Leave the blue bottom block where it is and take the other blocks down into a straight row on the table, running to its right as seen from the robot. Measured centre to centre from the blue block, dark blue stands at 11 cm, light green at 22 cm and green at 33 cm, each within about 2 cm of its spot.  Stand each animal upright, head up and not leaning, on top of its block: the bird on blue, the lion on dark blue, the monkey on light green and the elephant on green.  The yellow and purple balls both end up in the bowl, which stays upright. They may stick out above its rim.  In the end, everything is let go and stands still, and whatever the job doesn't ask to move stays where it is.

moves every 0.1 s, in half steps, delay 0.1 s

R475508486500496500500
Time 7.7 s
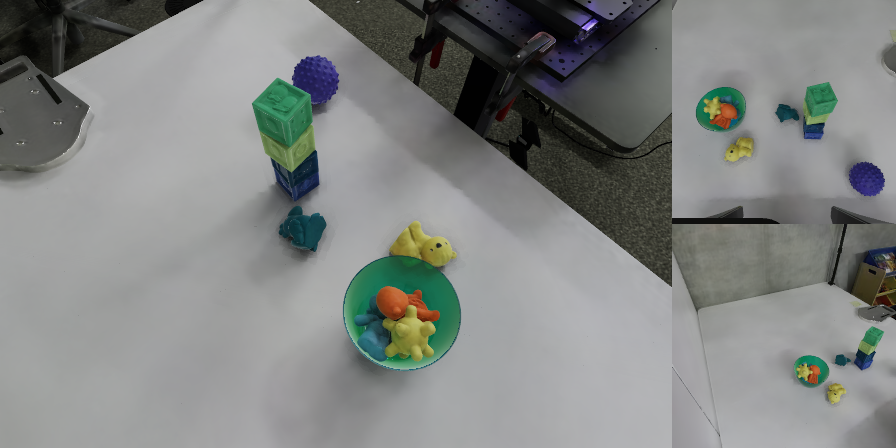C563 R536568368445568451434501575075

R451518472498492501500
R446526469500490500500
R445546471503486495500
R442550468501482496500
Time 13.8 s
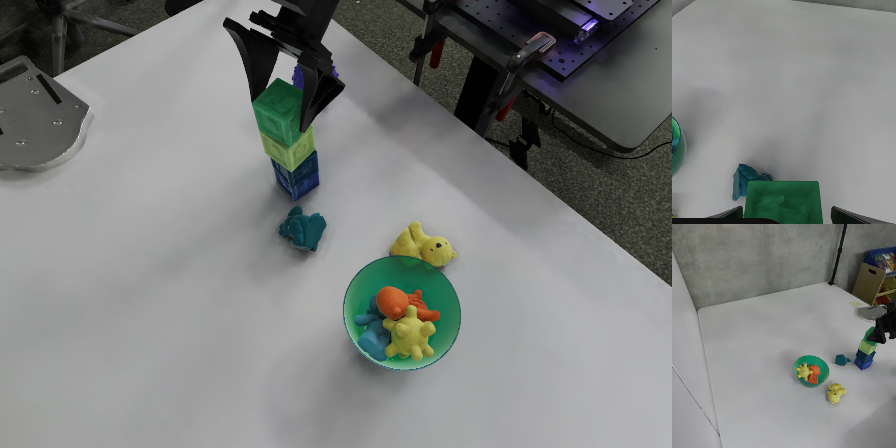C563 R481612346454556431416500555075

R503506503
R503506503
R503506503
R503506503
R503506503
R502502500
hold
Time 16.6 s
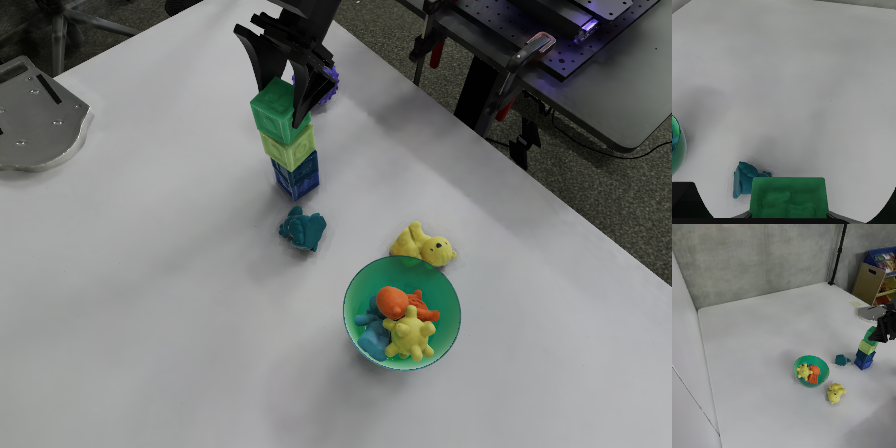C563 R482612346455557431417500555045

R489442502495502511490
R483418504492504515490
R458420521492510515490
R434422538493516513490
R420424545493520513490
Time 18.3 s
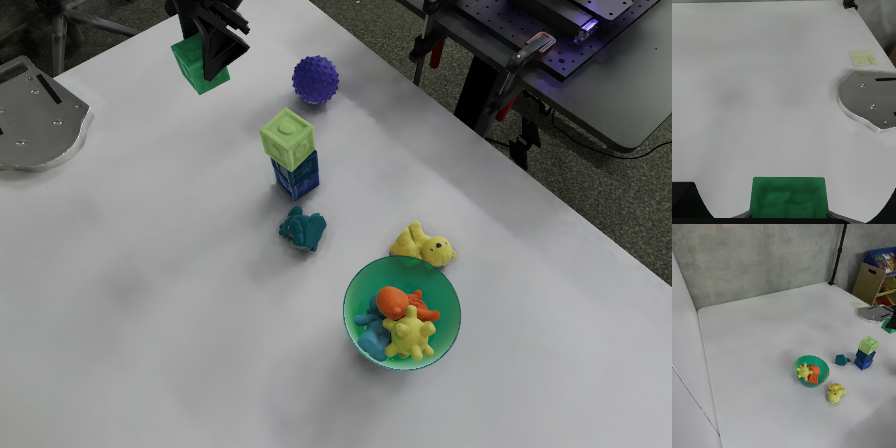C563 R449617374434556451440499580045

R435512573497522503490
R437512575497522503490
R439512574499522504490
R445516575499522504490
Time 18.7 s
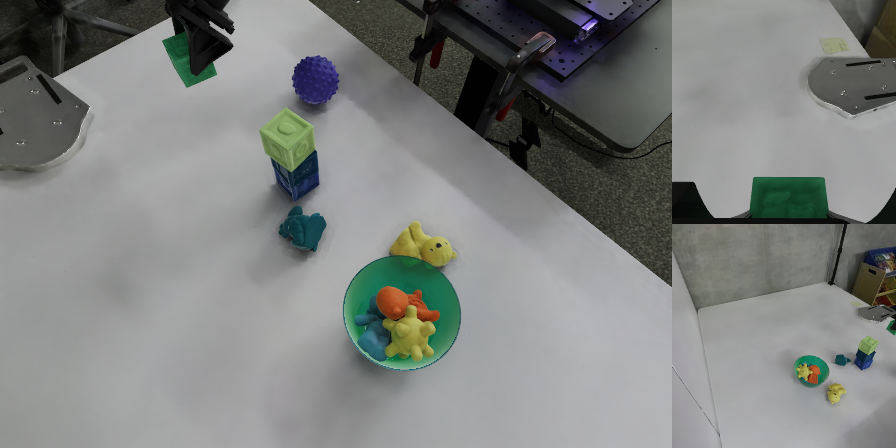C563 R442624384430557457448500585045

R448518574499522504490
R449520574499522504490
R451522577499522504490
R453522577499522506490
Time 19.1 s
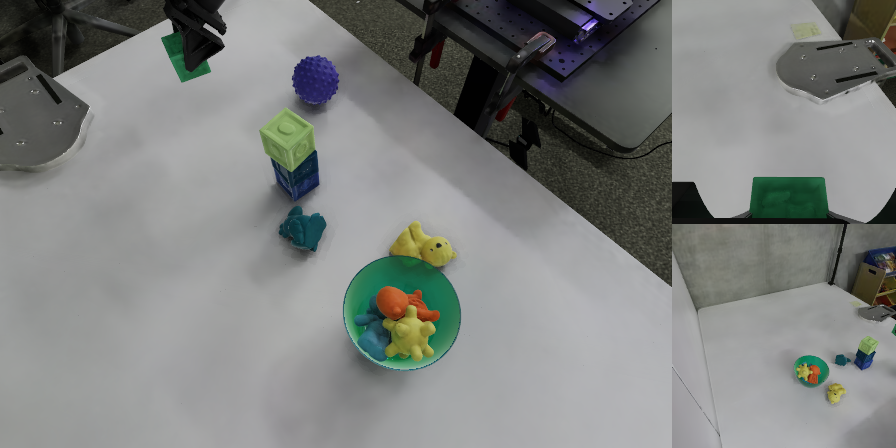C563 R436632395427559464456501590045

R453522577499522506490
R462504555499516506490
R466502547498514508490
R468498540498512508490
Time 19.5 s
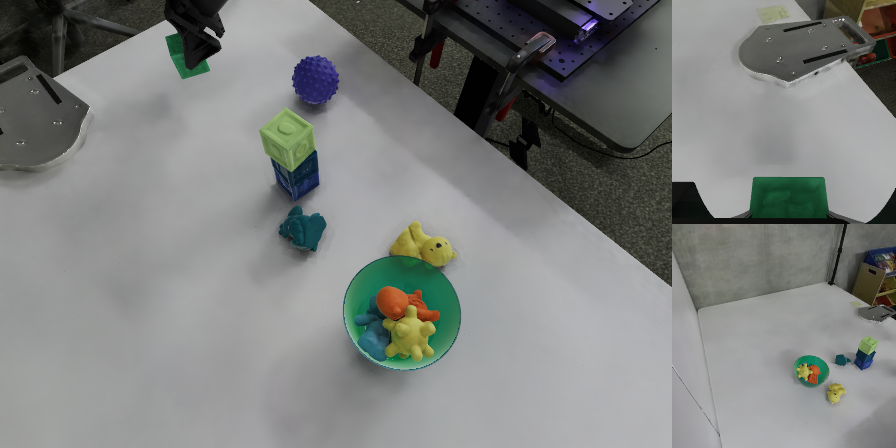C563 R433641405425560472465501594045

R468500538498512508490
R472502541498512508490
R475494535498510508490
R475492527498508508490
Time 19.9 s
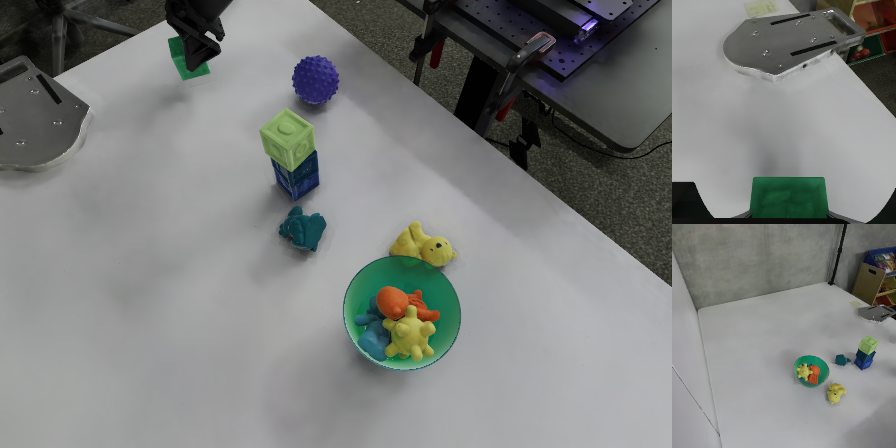C563 R432645409424560474468501595045

R475488519500506508490
R474488512500504508490
R477490511500504508490
R479490511500504508490
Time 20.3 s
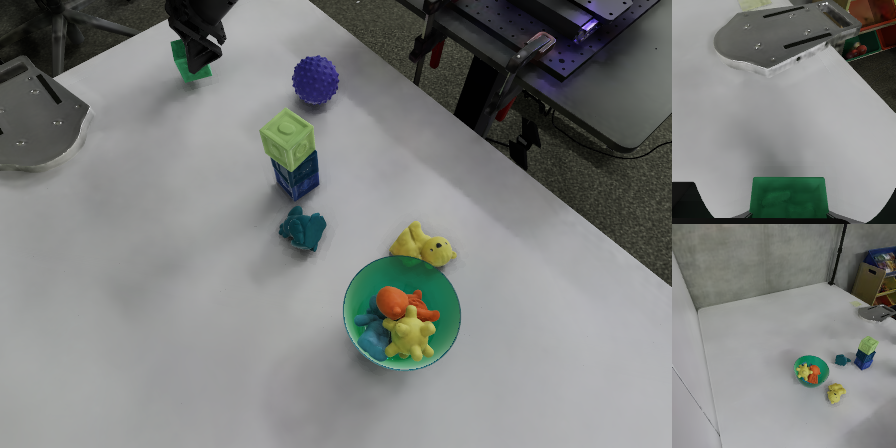C563 R431648410424560475469502595045

R479490511500504508490
R479488511500504508490
R479484511500504508490
R479478511500504508490
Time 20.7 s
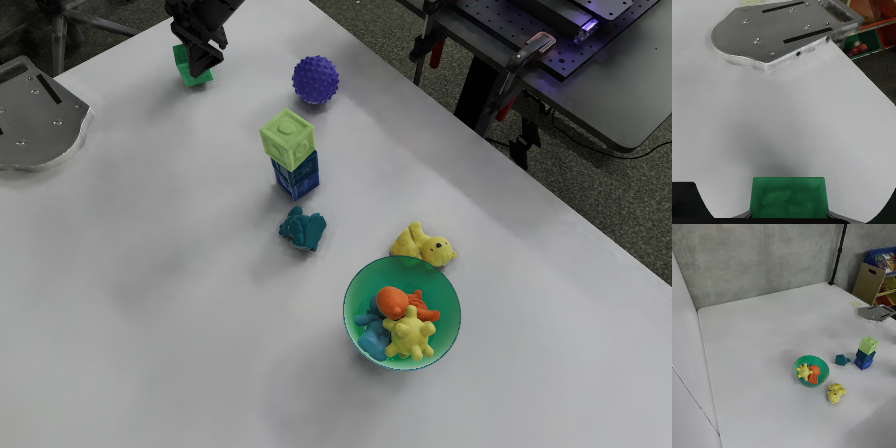C563 R431651410424560475469501595045

R477474511500504508490
R477472511500504508490
R477472511500504508490
R479474509498504508490
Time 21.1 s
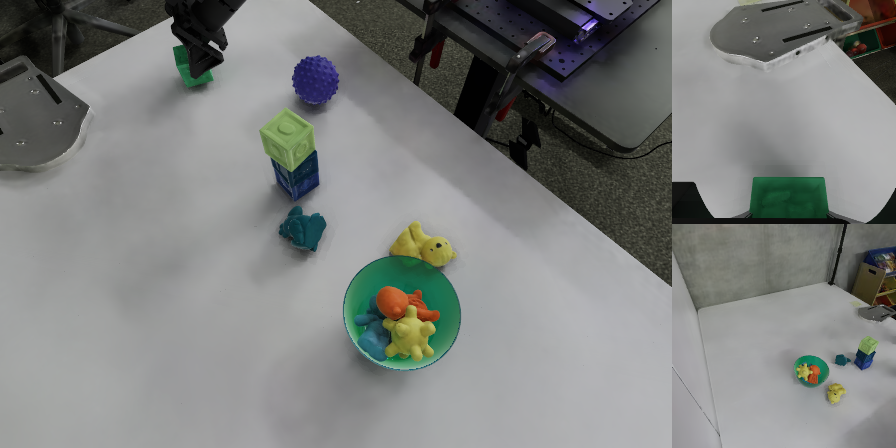C563 R431651410424560475470501595045

R484478508499502506490
R489486510
R494494509
R501502504
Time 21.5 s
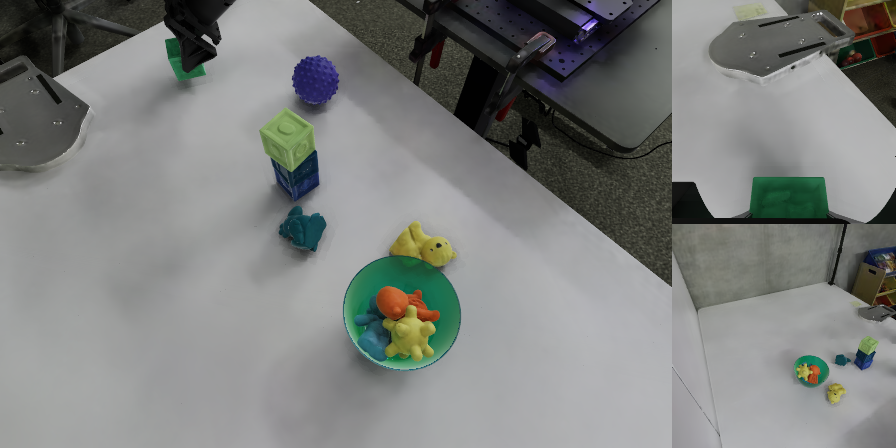C563 R428647411422557476471500596045

R504506501
R505506497
R505506497
R505506497
R505506497
R505506497
R504506499
R505506497
R504506499
R505512497
R505518495499500496490
R506524493499500494490
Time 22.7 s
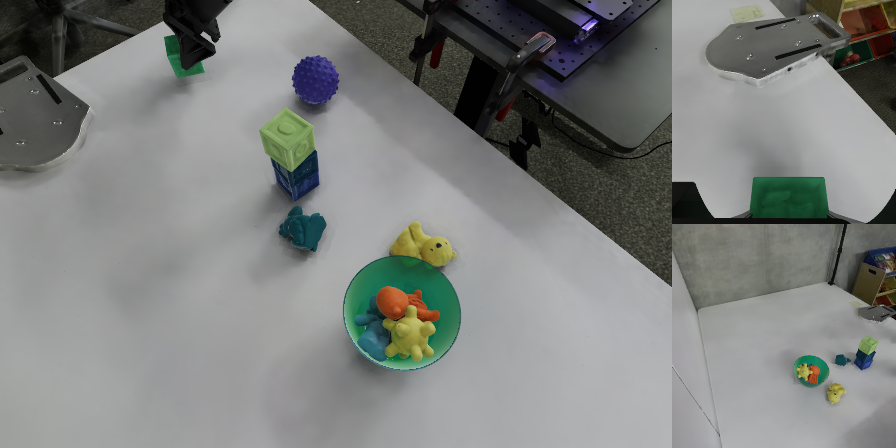C563 R428647412421557476471500596045

R506526493500500492490
R499516496
R486498497
R491504496
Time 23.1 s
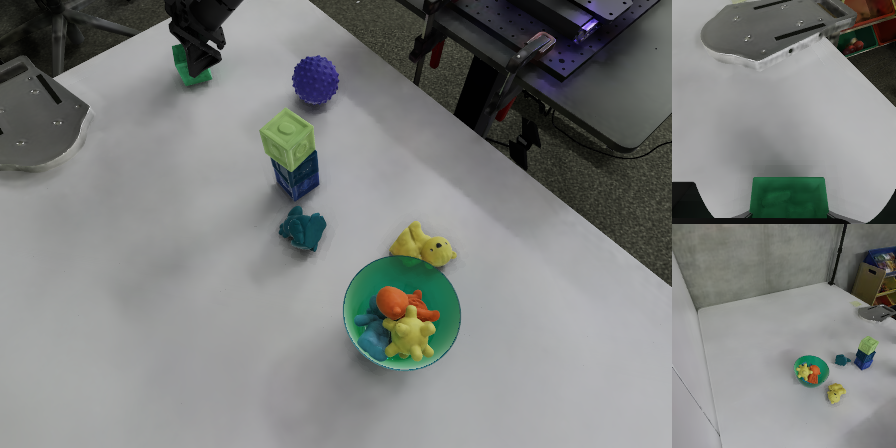C563 R430652412424561476471502596045

R490504498
R492506498
R494510499
R494512499
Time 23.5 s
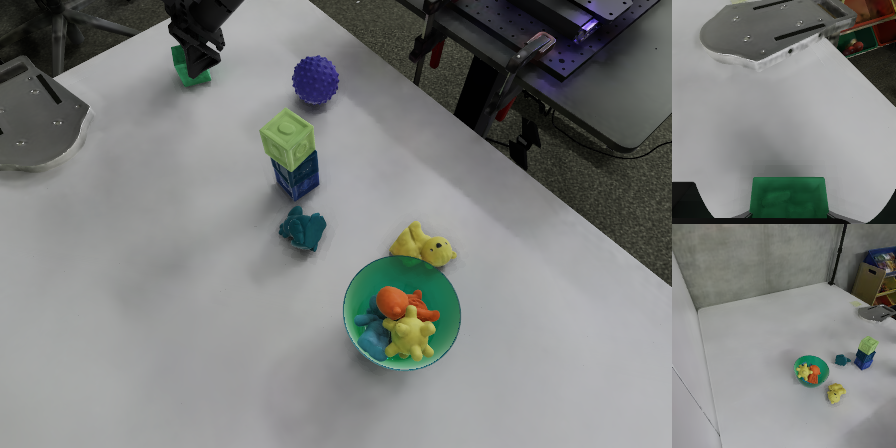C563 R429653412424560476471502596045

R496512499
R496512499
R498512500
R498510500
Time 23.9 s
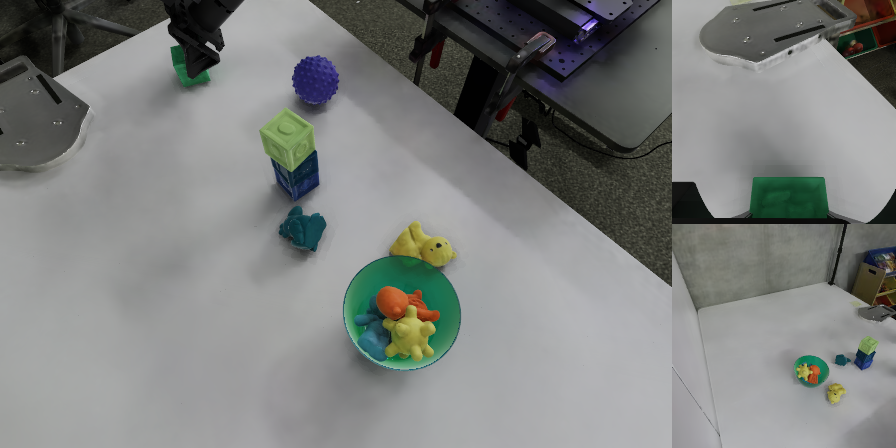C563 R429653412424560476471502596045

R498512500
R500510500
R502510499
R502510499
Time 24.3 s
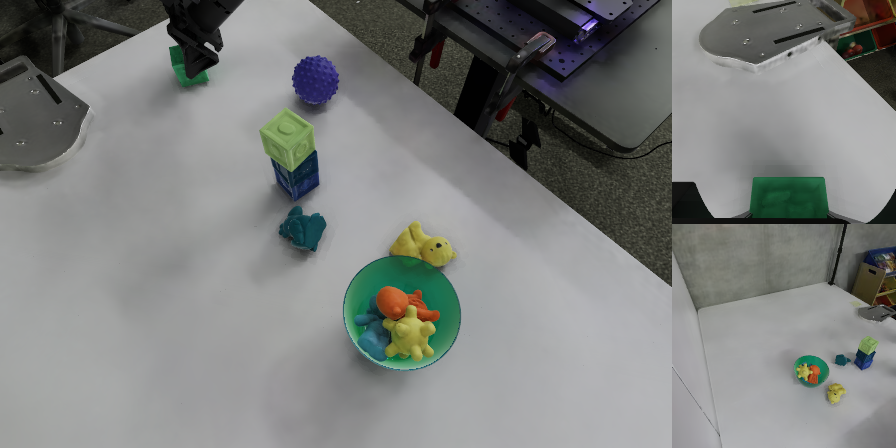C563 R428653412423559476471502596045

R504510499
R504510499
R504510499
R504510499
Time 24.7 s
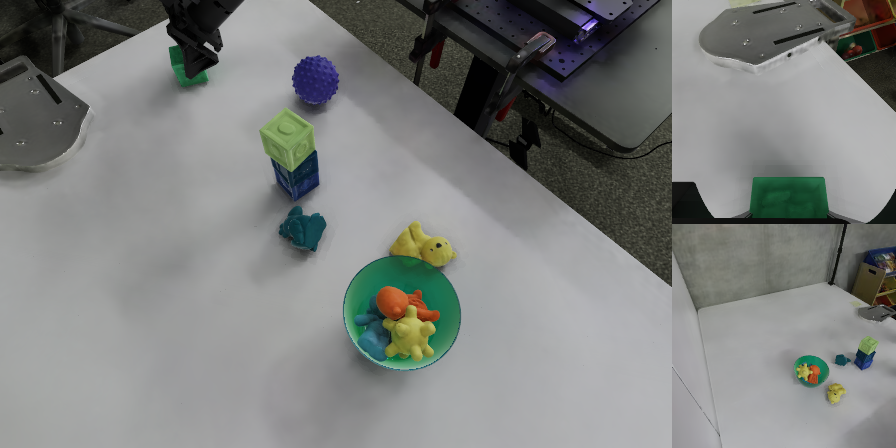C563 R428653412423559476471501596045

R504510499
R504508499500500498529
R504508499500500498529
R504506499500500500522
R500500500500500500500
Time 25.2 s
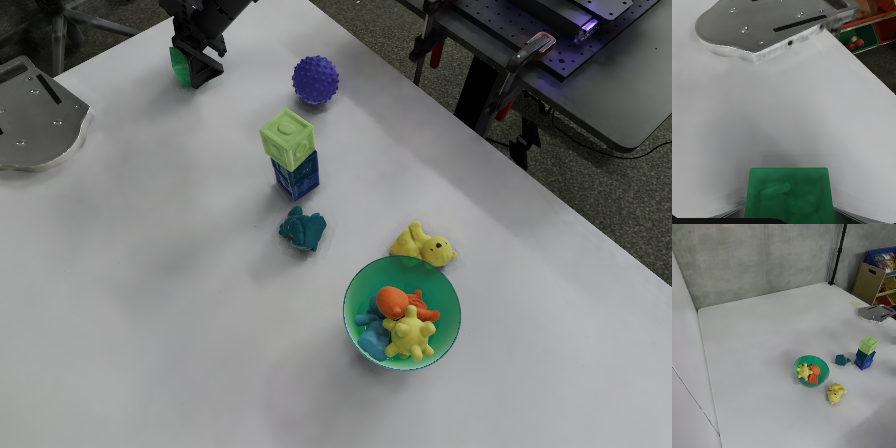C563 R429656412424560476472502596072

R500500500
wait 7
R500490502
R499480504
R503466505
R505452505
R511434507
R515412508
R511394507
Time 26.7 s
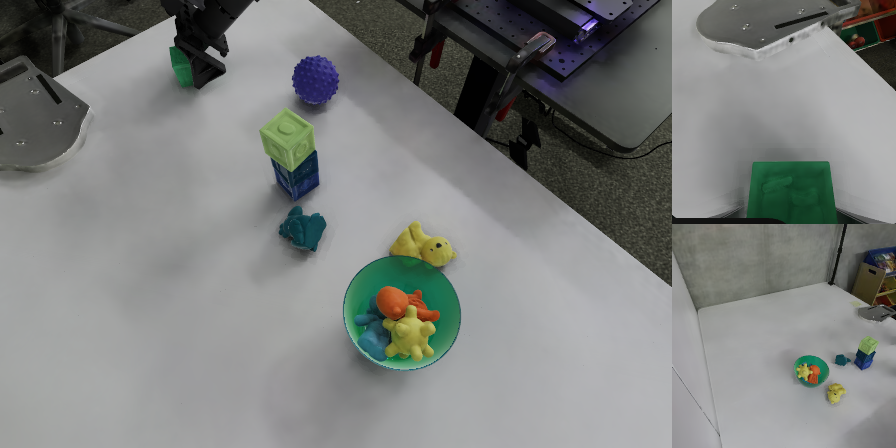C563 R431656412425562476471502596072

R503374507500500508500
R491366504499500514500
R481358504500500516500
R472362504500500518500
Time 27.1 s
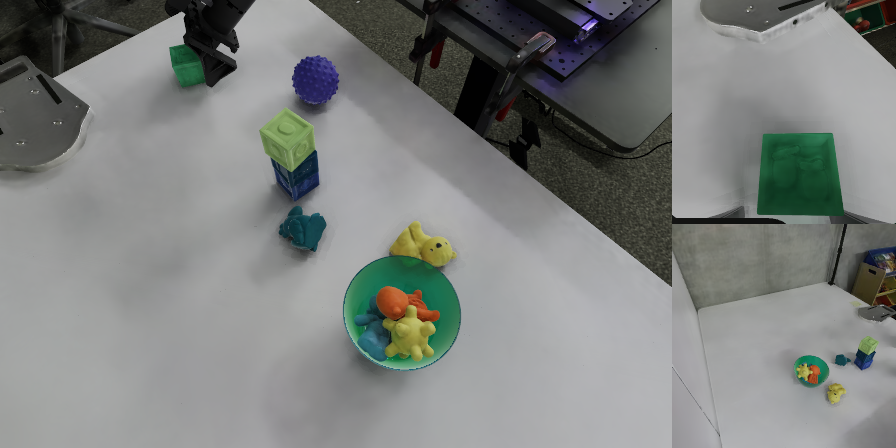C563 R437655412429567476471504596072

R470372505499500520500
R472384504499500520500
R474392504500500518500
R472390506500500518500
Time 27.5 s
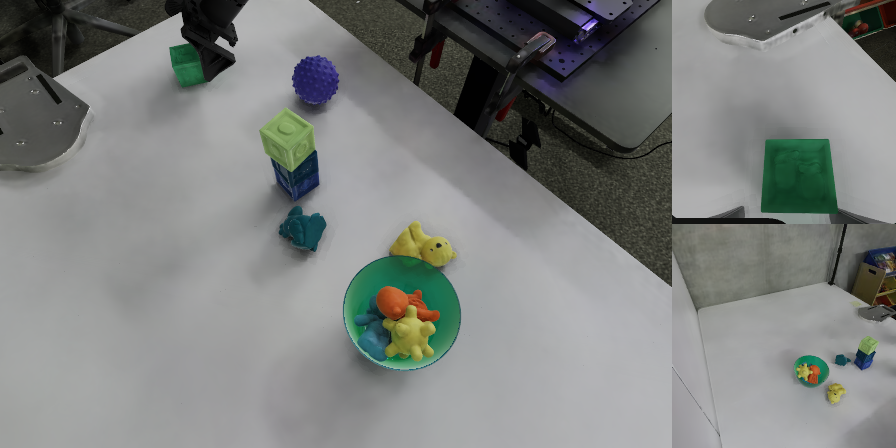C563 R437652412429567476471504596072

R468386505500500518500
R470392503500500518500
R472406504498500516500
R481432504499500512500
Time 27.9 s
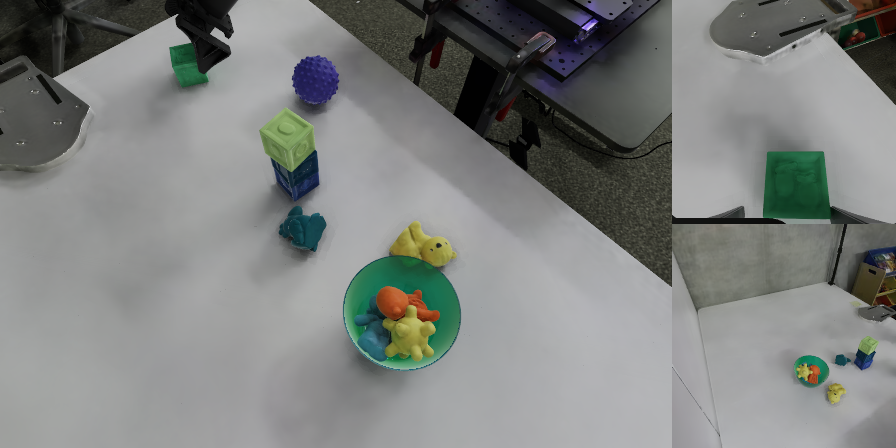C563 R435645412427564476471503596072

R491462504501500506500
R498490501
hold
R502504499
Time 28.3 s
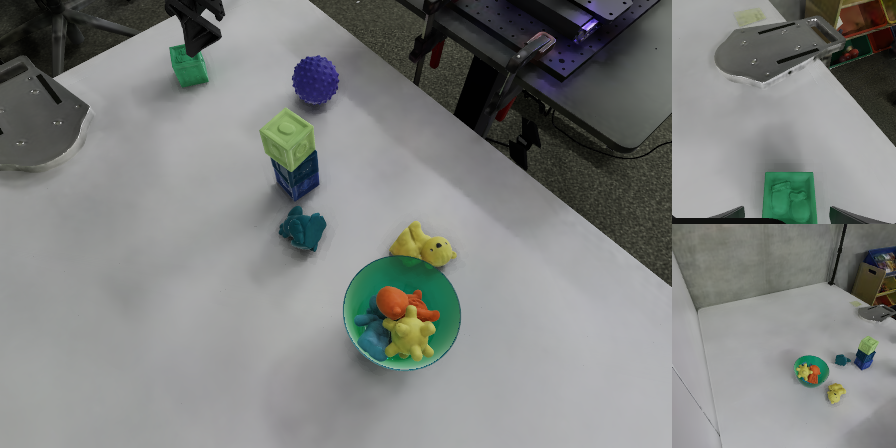C563 R433638413424560477472501596072

R502504499
R502506499
R502506499
R502504499
R502504499
R500504498
R500504498
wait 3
R510476476500496498500
R519450453500490498500
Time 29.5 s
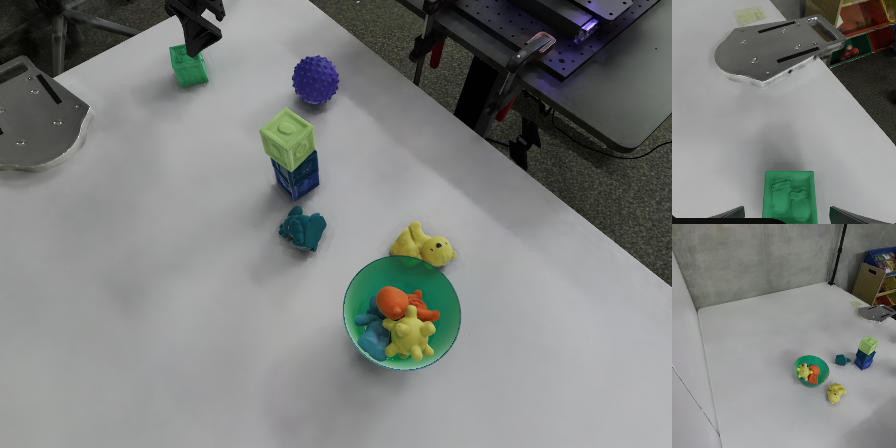C563 R433638413424561477472502596072

R531420431502486499500
R535390405501480502500
R539378394503476505500
R545386396503476503500
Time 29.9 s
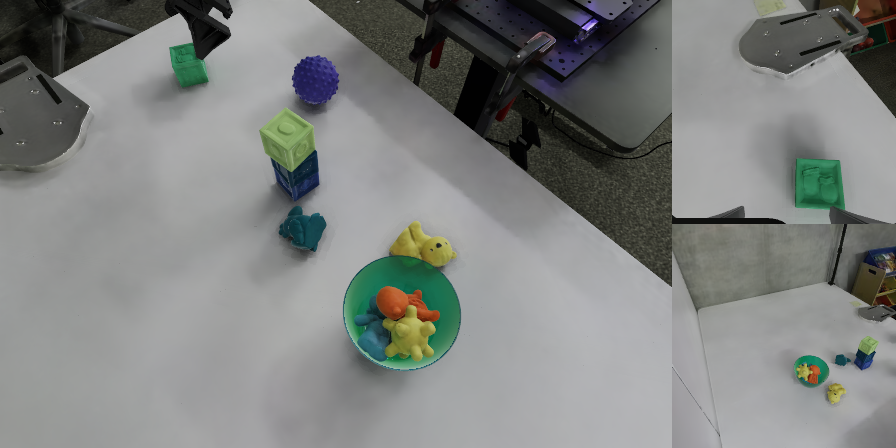C563 R440630404430566473466503594072

R550416411504478501500
R551442426504480499500
R550460438503484497500
R554464439503484497500
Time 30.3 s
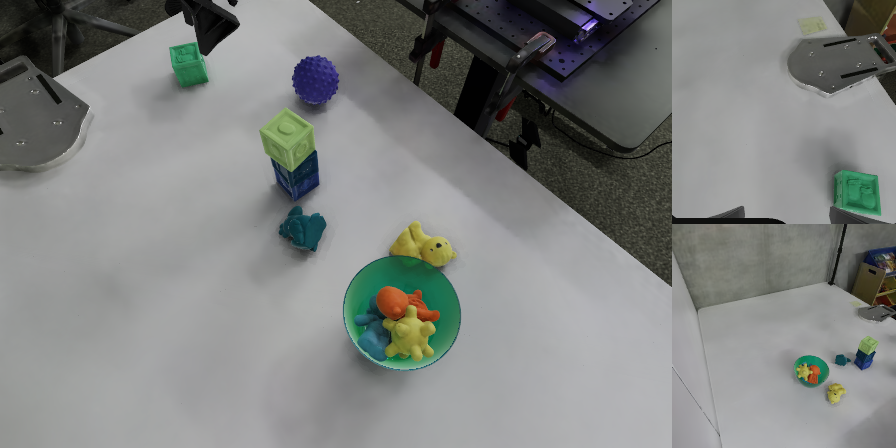C563 R447617389433566466455501589072

R554460437502482499500
R555454435502482499500
R557454433504480501500
R559458432504480501500
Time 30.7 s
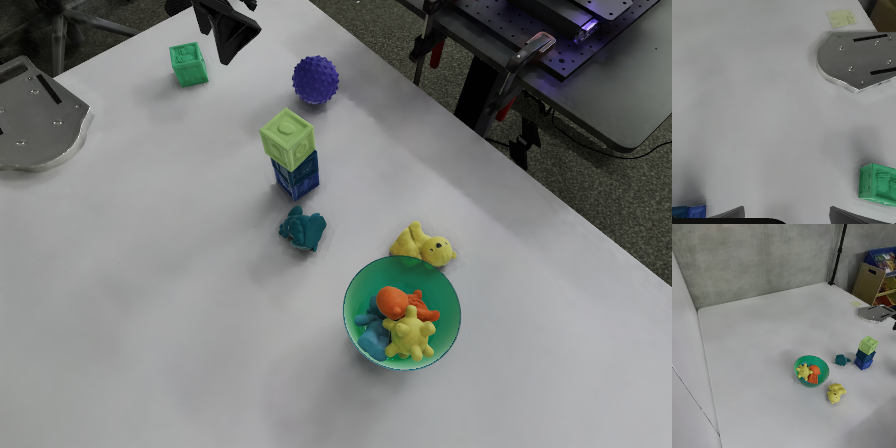C563 R456613380439570462448501586072

R560464436504480499500
R564472437502480499500
R566478440502480499500
R565482441505480497500
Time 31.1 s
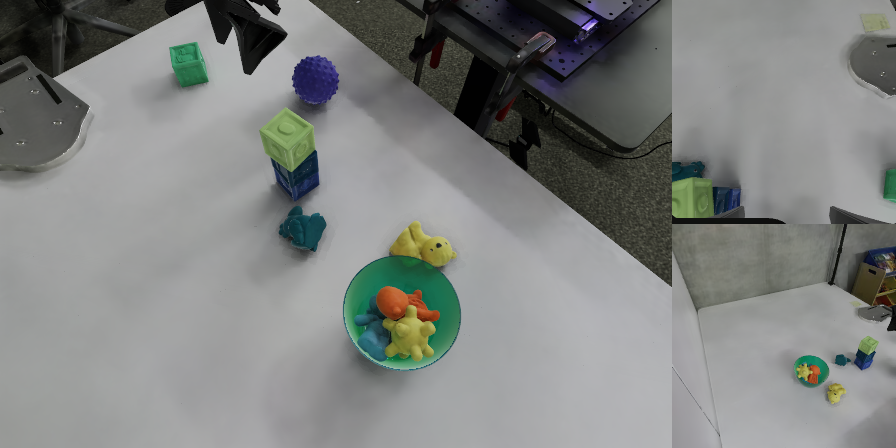C563 R466609370445572458440501580072

R568488438505478497500
R565492441504478499500
R559494450502480499500
R546494462502484499500
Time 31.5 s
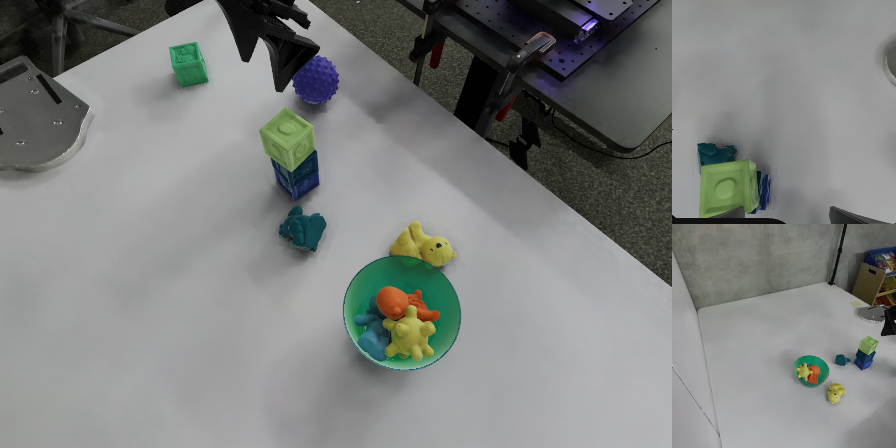C563 R477609361451574454432500573072

R538496470502486500500
R533498473500488500500
R529498474500490500500
R522496475500490502500
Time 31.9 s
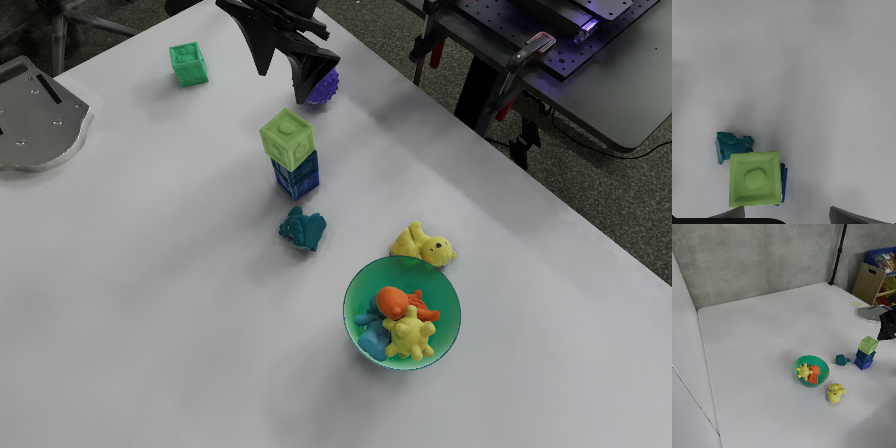C563 R482610357456576453427500569072

R520494478500492502500
R519494480500492502500
R517492481500492502500
R517492481499492504500
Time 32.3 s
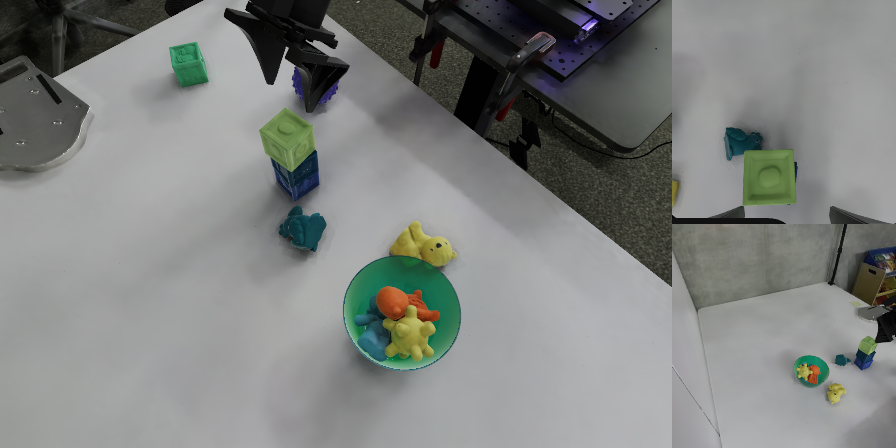C563 R485611355458577452425500567072

R516492483497494503500
R511490486497494503500
R507488487
R505486489
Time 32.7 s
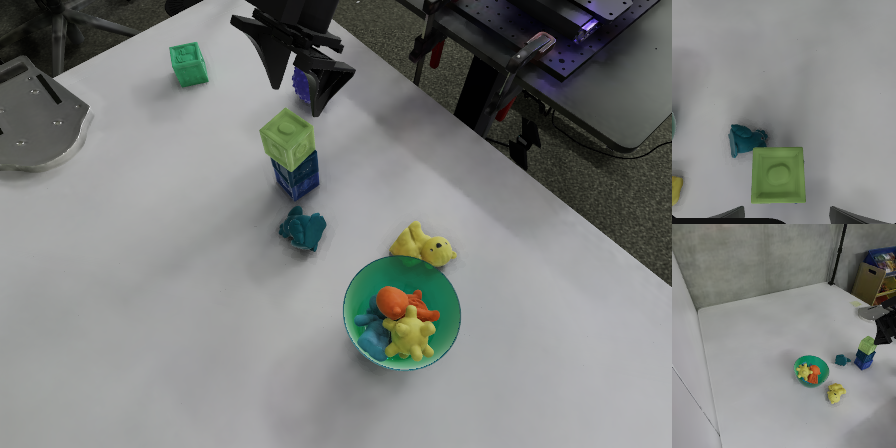C563 R487612354459578452424500565072

R503486488
R505486489
R505486489
R504486491
R502492492
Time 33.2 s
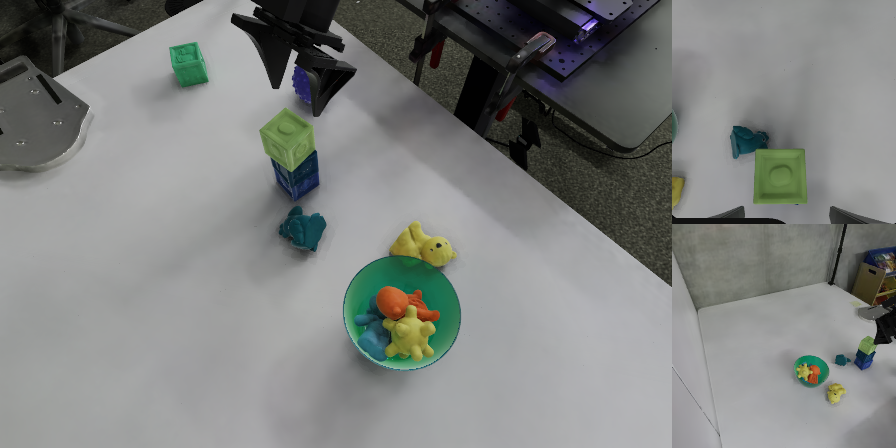C563 R487611353459577451424500565072

R501498496
hold
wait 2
R491522488
R480540473
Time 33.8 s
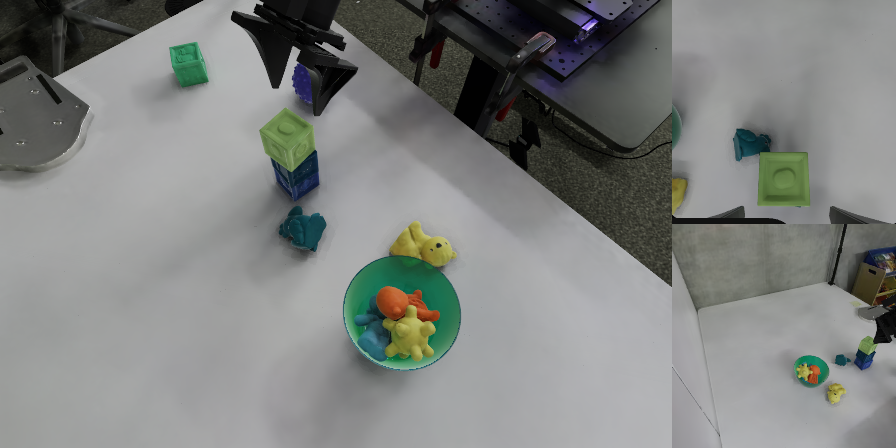C563 R487610352458576450423500564072

R483542475
R481560475503500495500
R478564478503502495500
R474558479
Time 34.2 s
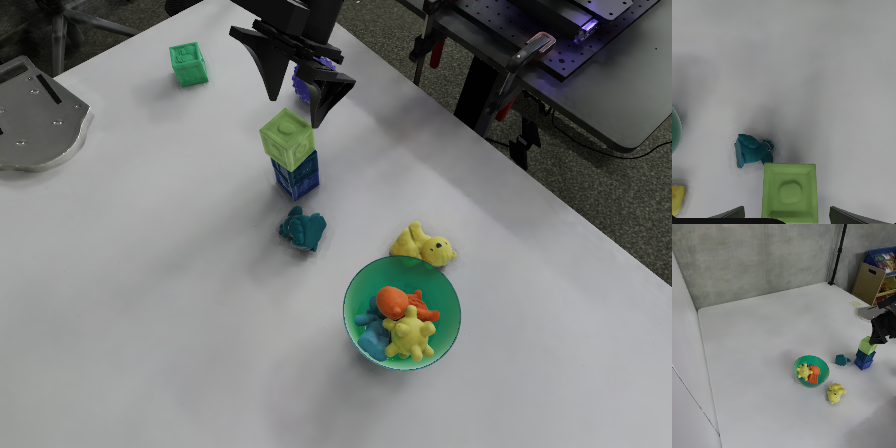C563 R486613349459575449422500562072

R479554485
R482550490
R481546491
R485546494
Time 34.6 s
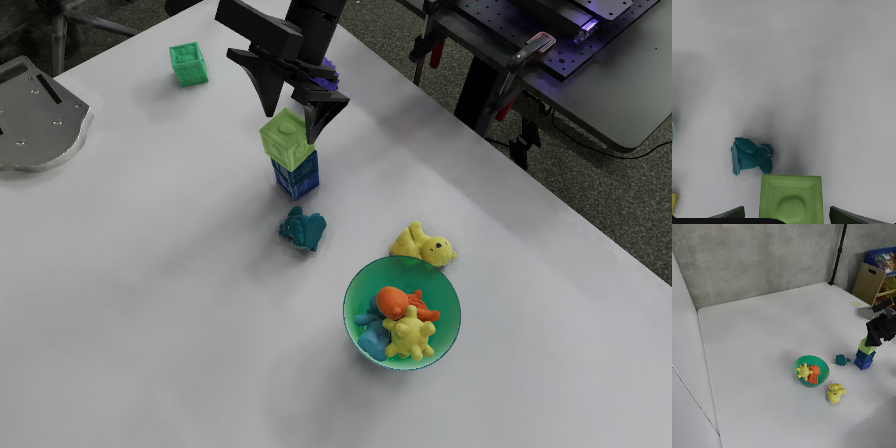C563 R484618347459575448422499562072

R487546495503504497500
R487546495503504497500
R489548495503504497500
R489548495503504495500
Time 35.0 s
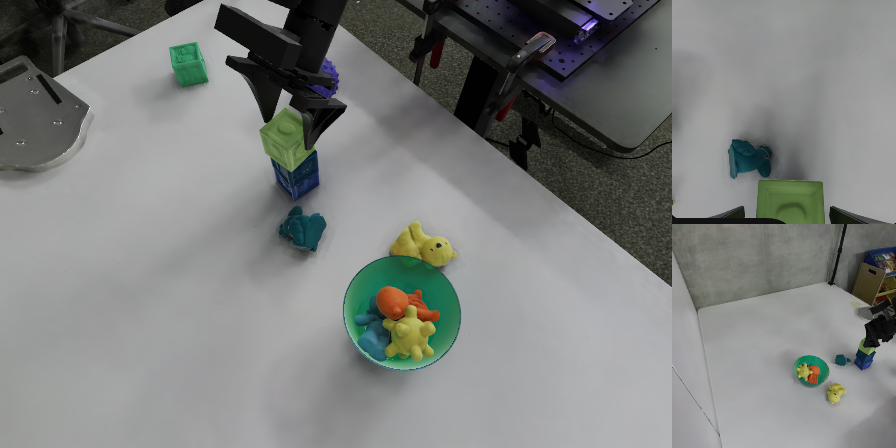C563 R483620346458575448421499562072

R492544498503504495500
R492538500503504495500
R490532500503504497500
R490530498503504497500
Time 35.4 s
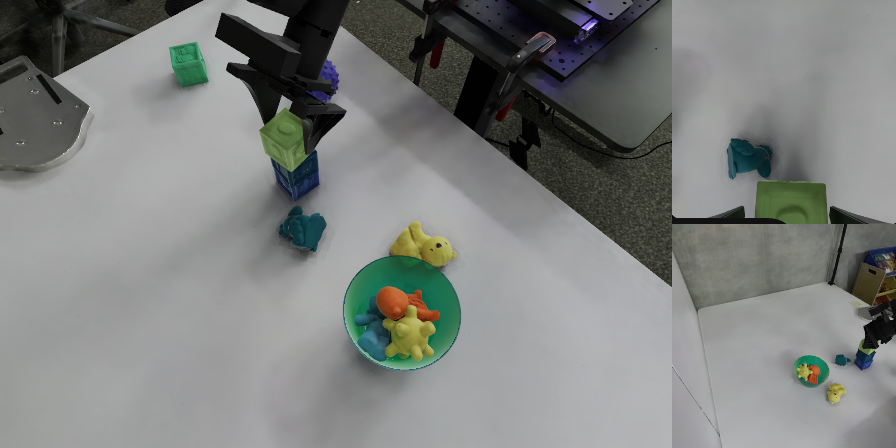C563 R483622346459575448421499562072

R490530498503504497500
R494526501503504497500
R496516501
R494502501
